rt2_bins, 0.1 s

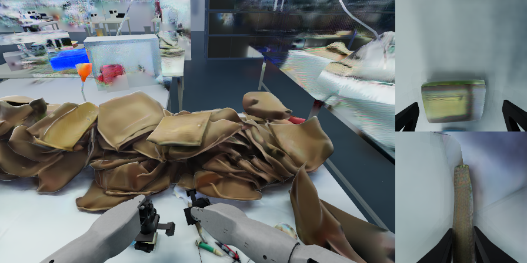R 659 71 16, 43 16 -89, 34 -94 0, 22. L 547 247 33, -1 0 -100, -100 6 1, 86. Base. Camera 153 59 840, 82 -1 -58, -1 -100 0

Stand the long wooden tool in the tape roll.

0 128 128 129 128 128 128 242 129 128 138 127 127 130 10 128 128 128
